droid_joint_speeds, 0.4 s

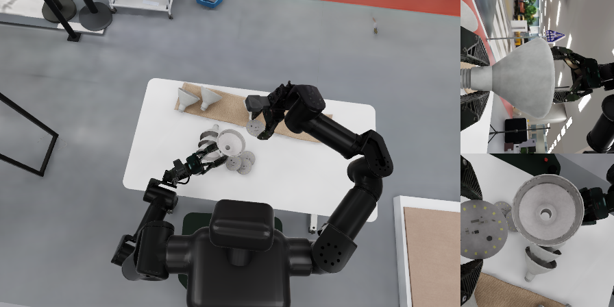R joints -89 -40 76 -102 -21 48 80, 466 -68 294, -11 37 -92, 97 23 -2, 77. L joints 8 28 -15 -102 25 -17 -45, 405 44 211, 44 -89 13, -89 -46 -7, 32. Camera 13 33 1354, 31 -1 -95, 2 -100 1

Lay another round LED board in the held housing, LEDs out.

[0.25, 0.35, -0.41, -0.40, -0.19, 1.03, -0.39, 0.31, 0.00, 0.00, 0.00, 0.00, 0.00, 0.00, 0.00, 1.00]
